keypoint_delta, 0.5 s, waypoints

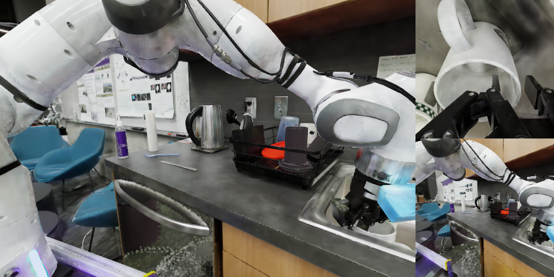R 324 307 413, -1 97 26, -100 0 -5, 36. Camera 394, -1 19 98, 100 3 0

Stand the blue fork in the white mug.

R493448496538501501458501496
